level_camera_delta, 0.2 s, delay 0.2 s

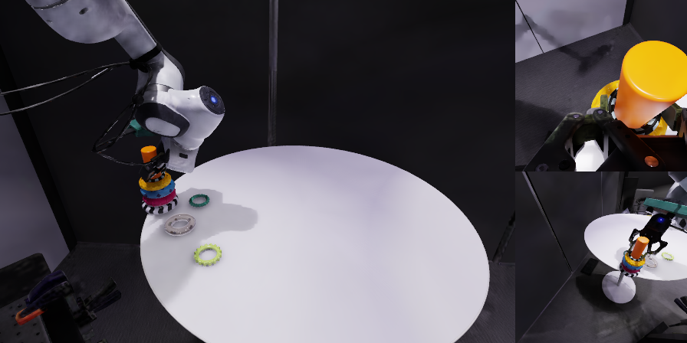R -304 427 756, -61 71 36, 50 -1 87, 58. Camera 539, -1 49 87, 100 2 0

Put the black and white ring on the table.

R498500497500500501461
